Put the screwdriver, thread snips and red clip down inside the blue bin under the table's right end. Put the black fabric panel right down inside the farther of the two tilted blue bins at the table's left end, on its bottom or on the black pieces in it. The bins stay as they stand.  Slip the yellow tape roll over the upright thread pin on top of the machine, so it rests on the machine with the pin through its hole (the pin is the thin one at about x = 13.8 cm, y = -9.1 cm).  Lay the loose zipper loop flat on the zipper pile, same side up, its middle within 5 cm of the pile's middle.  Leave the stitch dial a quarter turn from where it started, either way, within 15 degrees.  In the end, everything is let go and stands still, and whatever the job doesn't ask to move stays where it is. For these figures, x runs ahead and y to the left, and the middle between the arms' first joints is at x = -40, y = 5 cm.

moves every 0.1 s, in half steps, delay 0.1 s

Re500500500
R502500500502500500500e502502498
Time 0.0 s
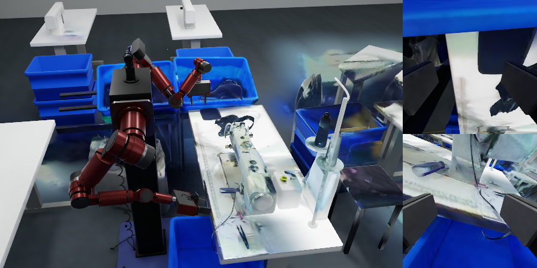C534 R507794535592537513525471408078e375761517 L496783750500600498599500515078e464756714

R504500503506502501500e504504499
R506498503508504499500e504504497
R508498503510504499500e507506495
R510500503510504499500e509508495
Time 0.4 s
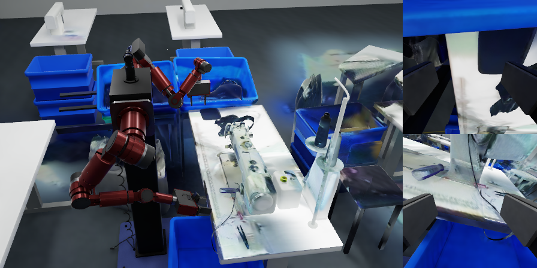C534 R508793535592536513523476406078e376762516 L496783750500600498599500515078e464756714

R512498504512506500500e511510493
R514496504516506500500e513510494
R513496506518506498500e513512492
R515496506518506498500e515512492
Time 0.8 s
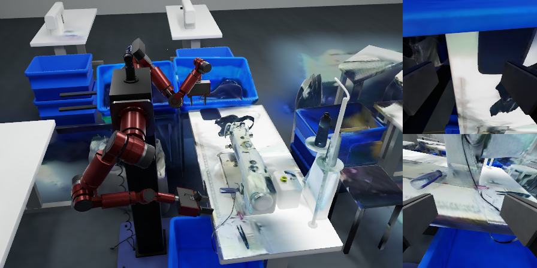C534 R510793536593534513518487403078e378764515 L496783750500600498599500515078e464756714

R517496506518506500500e517514492
R518494504522508499500e517514490
R519492507523508497500e518512488
R520492505522508499500e520514489
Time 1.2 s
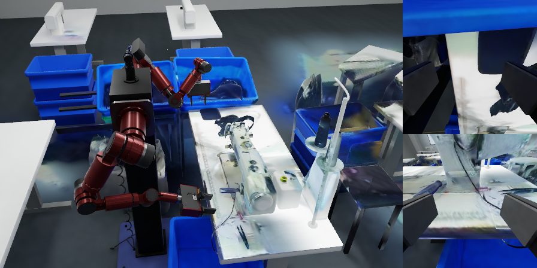C534 R514792537594532513512503401078e381766513 L496783750500600498599500515078e464756714

R520490505525508497500e521514491
R521490507525508497500e522514489
R521490507527508497500e524514489
R521486507527508496500e524514489
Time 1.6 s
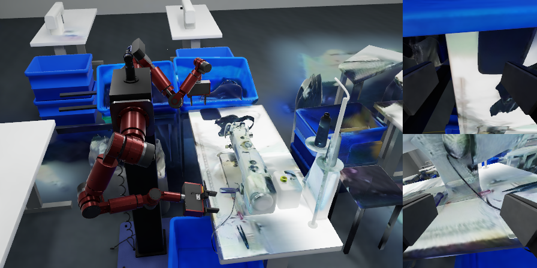C534 R518790538595528512506523403078e386769511 L496783750500600498599500515078e464756714

R522488505527508496500e524514489
R524486505527506496500e526512489
R524486505527506496500e526512489
R521484507527506496500e526512489
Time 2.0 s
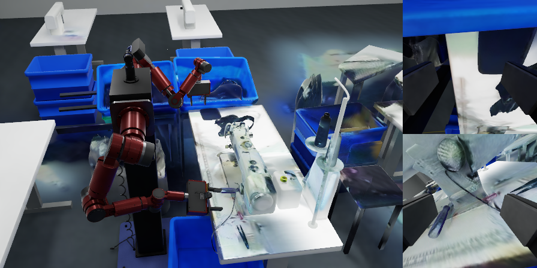C534 R523787539597522512501544410078e391772508 L496783750500600498599500515078e464756714

R521484507527506496500e524510489
R521484507527506496500e524510489
R519484507525504493500e524508489
R517484506527502494500e522508489
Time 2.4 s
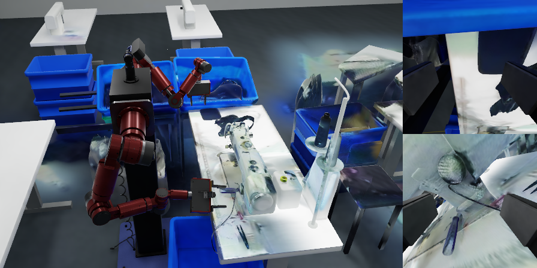C534 R528783541598516511499562422078e396774506 L496783750500600498599500515078e464756714

R518484504525502495500e521506491
R518484504523502495500e523508491
R517484506523502495500e521506491
R516484504521502495500e521506491
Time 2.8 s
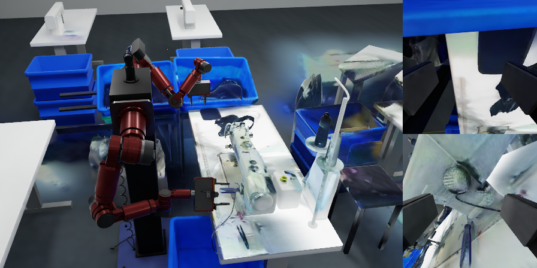C534 R531780542599510512500577436078e401775504 L496783750500600498599500515078e464756714

R513486506521500495500e517504492
R511488506519500496500e517504494
R512488504517500496500e515504494
R510490503515500496500e515502494
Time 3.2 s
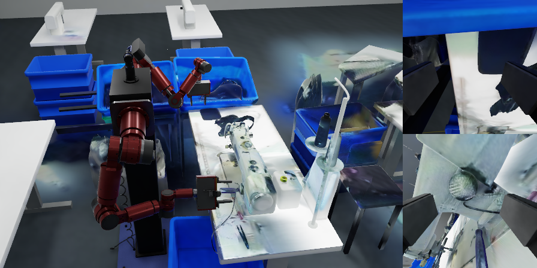C534 R534777543599504512503586449078e404776502 L496783750500600498599500515078e464756714

R508490503512500498500e513502494
R507492505510498497500e511502495
R506494503508498497500e508502497
R504496501506500499500e504502499
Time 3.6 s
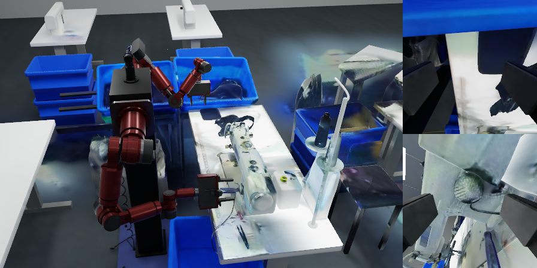C534 R536775544599501513505591458078e407777501 L496783750500600498599500515078e464756714

Re504500501
Re502500500
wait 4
R510500501500500500495
R518500502500500500495
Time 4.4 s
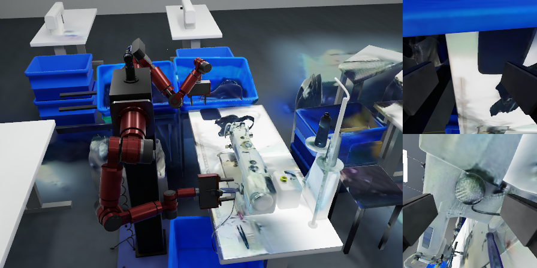C534 R537774544599500513505591459077e408777501 L496783750500600498599500515078e464756714

R512500502500500498495
R510500499500500498495
R514500500500500500495
R512500502500500500495
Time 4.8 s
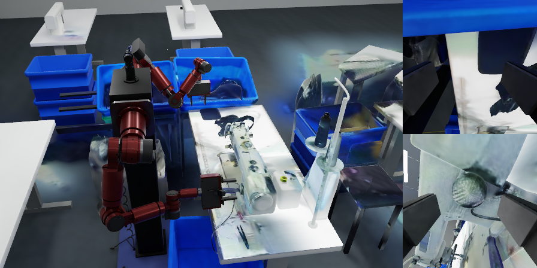C534 R539775544599500513506591460070e410778502 L496783750500600498599500515078e464756714

R512500502500500500495
R512500502500500500495
R510498499500500500495
R506500499
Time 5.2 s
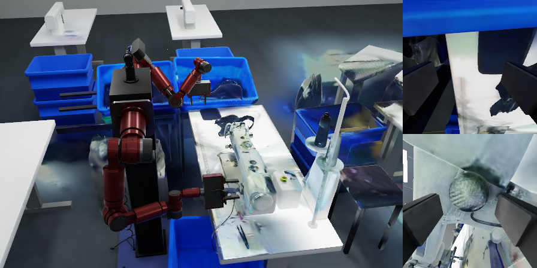C534 R542775544599500513506591460064e412779503 L496783750500600498599500515078e464756714

R506500501
R508500501
R508500501
R508500501
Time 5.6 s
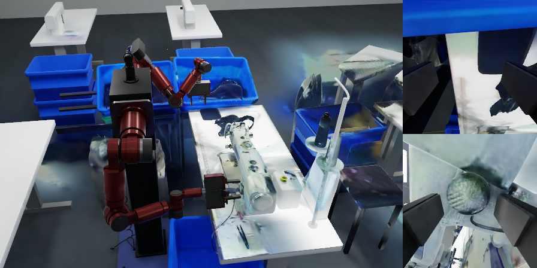C534 R543775544599500513506591460062e414780503 L496783750500600498599500515078e464756714

R508498501
R506498501
R504500501
R504500501
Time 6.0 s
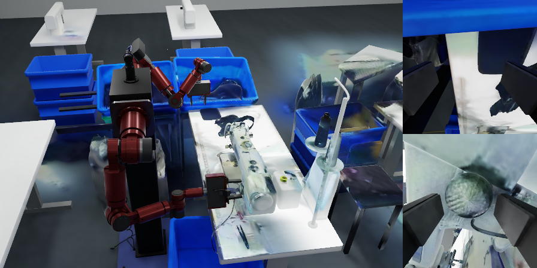C534 R545775544599500513506591460062e415780504 L496783750500600498599500515078e464756714

R506500501
R506500501
R502500500500500500495
R500500500500500500495
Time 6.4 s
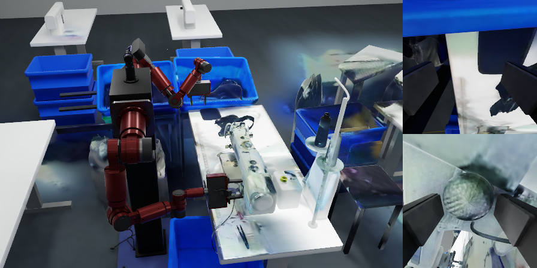C534 R546775545599500513506591460061e416781504 L496783750500600498599500515078e464756714

R500500500500500500495
R500500500500500500495
R500500500500500500495
R500500500500500500495
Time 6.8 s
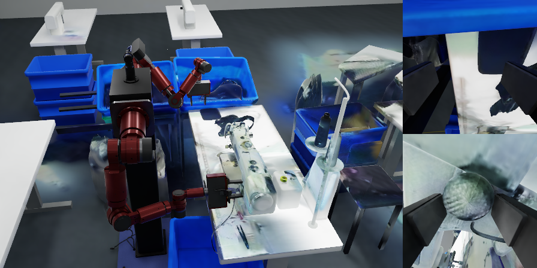C534 R546775545599500513506591460055e416781504 L496783750500600498599500515078e464756714

hold
hold
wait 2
R500498500514500502500
R500498502528500504500
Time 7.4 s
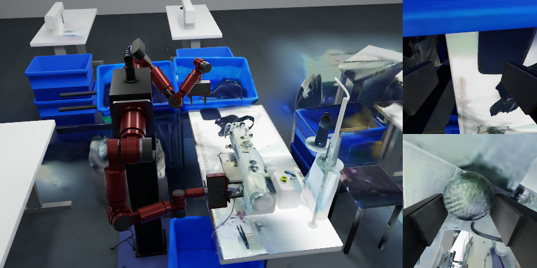C534 R546775545599500514505592462052e416781504 L496783750500600498599500515078e464756714

R500498500532500504500
R500498500532500504500
R500498500532502504500
R500498500532502504500
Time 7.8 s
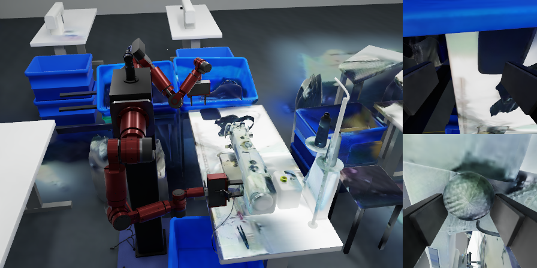C534 R546774545599500513502599485052e415781506 L496783750500600498599500515078e464756714

R500498500532500504500
R500498500532500504500
R500498500532500504500
R500498500532500504500
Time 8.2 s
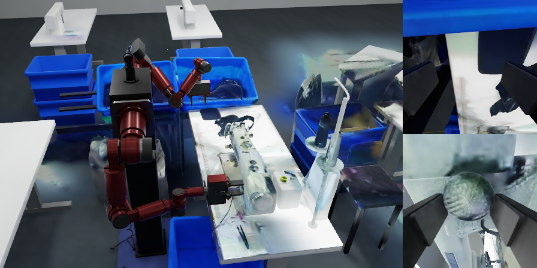C534 R546774545599500513499599510052e414782509 L496783750500600498599500515078e464756714

R500498498532500504500
R500498498532500504500
R500498500518500502508
R500498502504500501508
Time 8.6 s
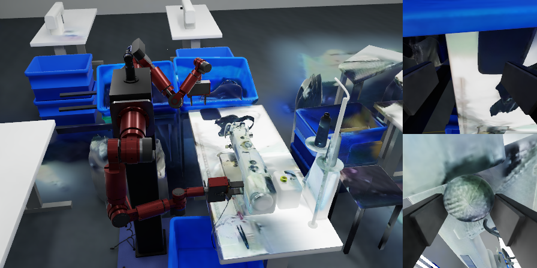C534 R546773544599500513496595531055e413783511 L496783750500600498599500515078e464756714

hold
hold
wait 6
R497500504488498498500
R497502506476498497500
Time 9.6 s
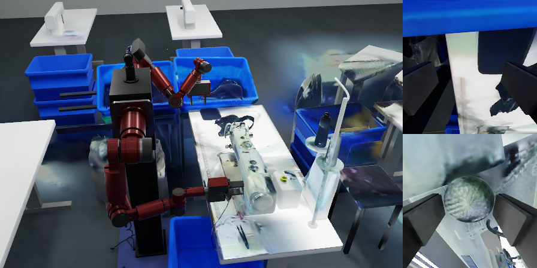C534 R546773544599500513496595530060e413783511 L496783750500600498599500515078e464756714

R499502504474500497500
R500502502474500497500
R500502502474498497500
R500502502474498497500
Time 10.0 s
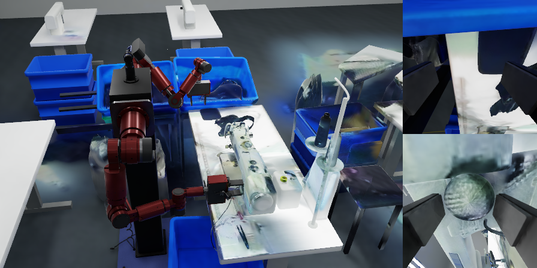C534 R546773545599500513499599510060e414782509 L496783750500600498599500515078e464756714

R500502502474500497500
R500502502472500496500
R500502500472500496500
R500502500474500497500
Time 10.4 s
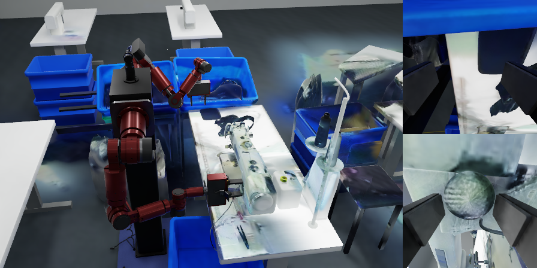C534 R546774545599500513502599489060e415782507 L496783750500600498599500515078e464756714

R500502500474500497500
R500504500472500496500
R500502500472500496500
R500502500474500497500
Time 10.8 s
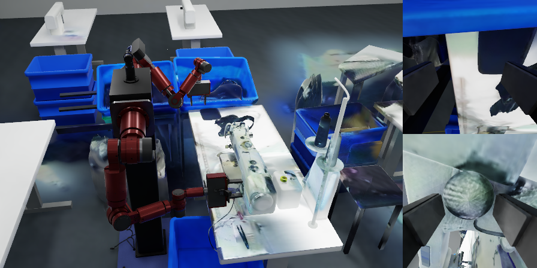C534 R546775545599500513504595468060e416781505 L496783750500600498599500515078e464756714

R500502500486500498495
R500500500498500500495
R500500500500500500495
R500500500500500500495
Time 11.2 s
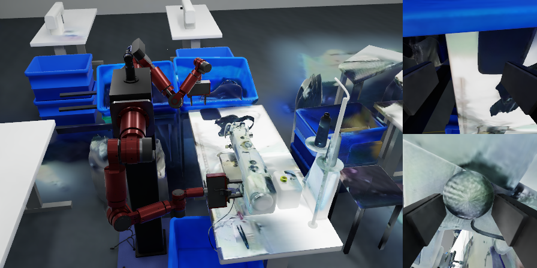C534 R546775545599500513505592460055e416781504 L496783750500600498599500515078e464756714

hold
hold
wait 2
R500498500514500502500
R500498500528500504500
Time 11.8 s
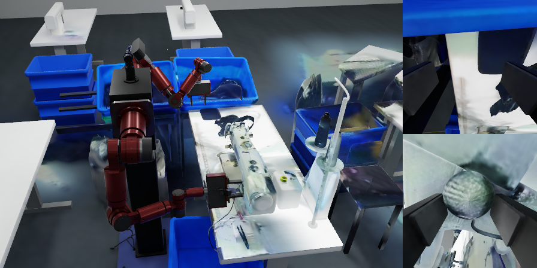C534 R546775545599500513505593463053e416781504 L496783750500600498599500515078e464756714

R500498500530500504500
R500498500530500504500
R500498500532500504500
R500498500532500504500
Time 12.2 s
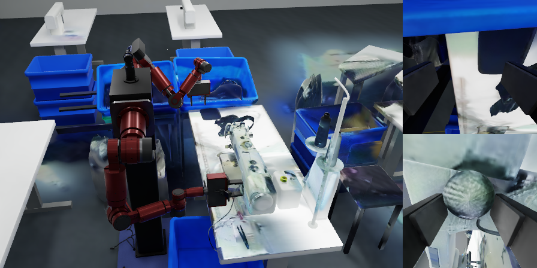C534 R546774545599500514502599485053e415781506 L496783750500600498599500515078e464756714

R500498500530500504500
R500498500530500504500
R500498500532500504500
R500498500532500504500
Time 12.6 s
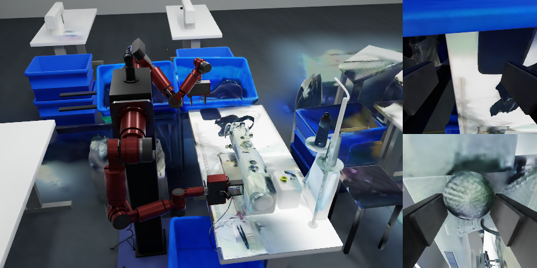C534 R546773545599500513499600509053e414782508 L496783750500600498599500515078e464756714

R500498500532500504500
R500498500532500504500
R500500500518500502508
R500500502504500501508
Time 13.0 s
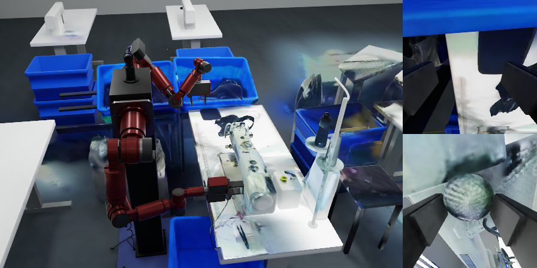C534 R546773545599500513496595530055e414783510 L496783750500600498599500515078e464756714

hold
hold
hold
hold
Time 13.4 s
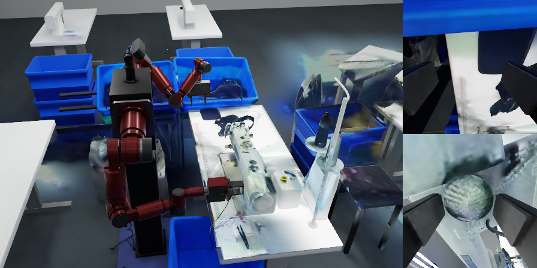C534 R546773544599500513496595531060e413783510 L496783750500600498599500515078e464756714

R500500502484500498500
R499502504468500496500
R496502503466498496500
R492504501464498495500
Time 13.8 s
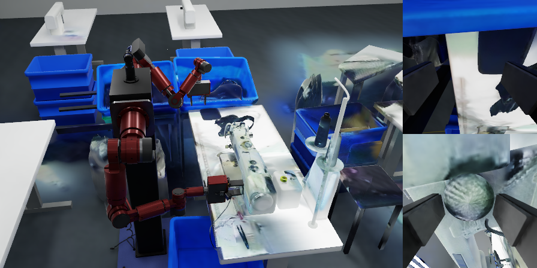C534 R546773545599500513498599515060e414782509 L496783750500600498599500515078e464756714

R486504500468500496500
R482502500474500497500
R482502498476500497500
R484502498480500497500
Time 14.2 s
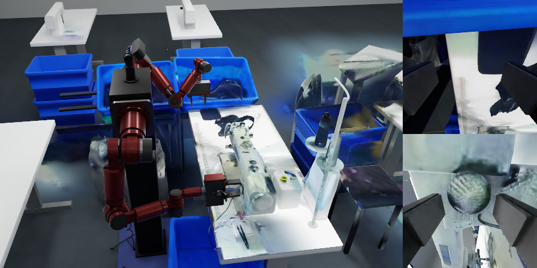C534 R543774545599499513502600492060e412781506 L496783750500600498599500515078e464756714

R486502498486500500500
R488502498488500500500
R490502499488500498500
R490502499488500498500
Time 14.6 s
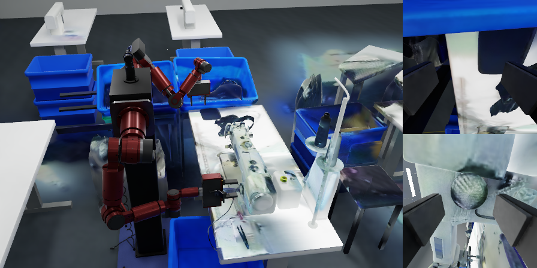C534 R540774544599500513503598481060e410779505 L496783750500600498599500515078e464756714

R492502499490500499500
R496502499
R488488498488500498495
R476476497480500497495
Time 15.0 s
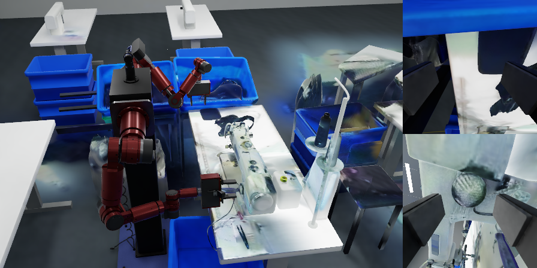C534 R538774544599500513504596473059e408779504 L496783750500600498599500515078e464756714

R484488498490500499495
hold
hold
hold
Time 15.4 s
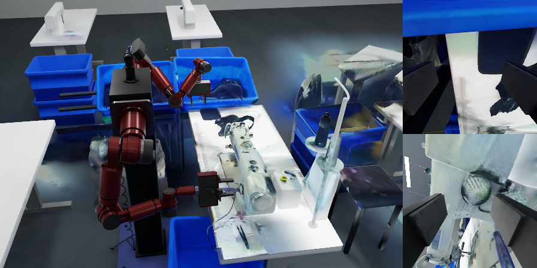C534 R536772544599500513505594467054e406778503 L496783750500600498599500515078e464756714

hold
R502500502500496500500e503498494
R504502513500488502500e508496485
R505504525499480504500e514494474
R502506533499470506500e519490464
R499510536499464510500e522486455
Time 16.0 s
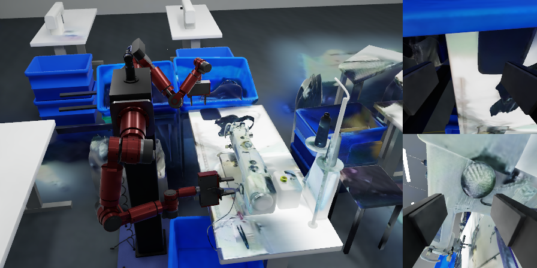C534 R536773548597502525506595468054e408776499 L496783750500600498599500515078e464756714

R494512533498462512500e527482451
R484512532496462514500e527478449
R479512523496464516500e532470440
R474514515494464517500e527470447
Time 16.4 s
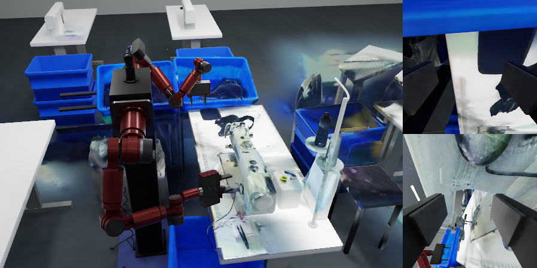C534 R533775556584512552506595469054e413773490 L496783750500600498599500515078e464756714

R470512510496468518500e522472457
R474508501494476513500e519476464
R478506499494482511500e514480474
R486504498497488508500e510488485
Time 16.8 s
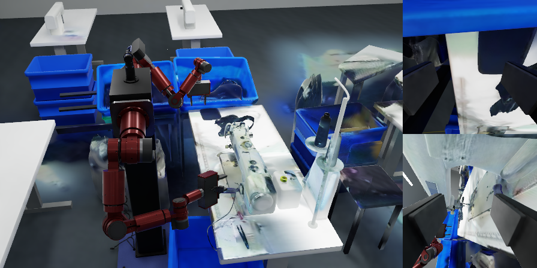C534 R527778559569523569501594467054e417768482 L496783750500600498599500515078e464756714

R496502497e503496494
hold
hold
hold
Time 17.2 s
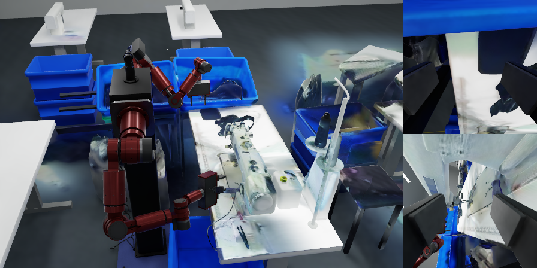C534 R526778559566525571501594466054e419765479 L496783750500600498599500515078e464756714

hold
R501506504485500504500
R505514511469500506500
R504514513461496503500
R507512509462496501500
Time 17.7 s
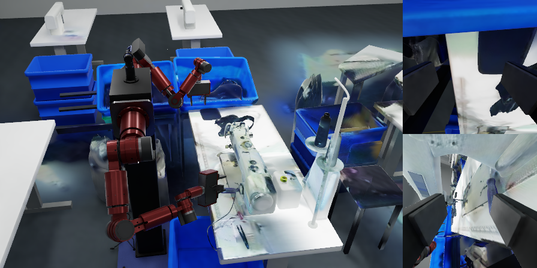C534 R526781561564538566496588453054e428758471 L496783750500600498599500515078e464756714

R511506510464498499500
R510502515467498502500
R510502519467498502500
R510504519467498502500
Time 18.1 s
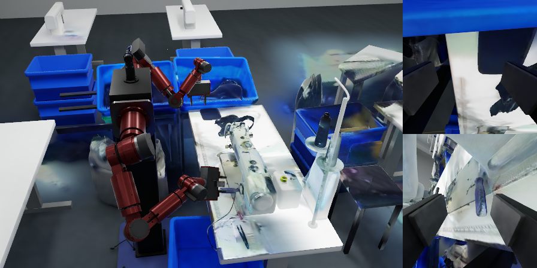C534 R527785562562558553495571430054e443759474 L496783750500600498599500515078e464756714

R510504519469498502500
R510502519469498502500
R506498515482498502500
R506498515486498500495
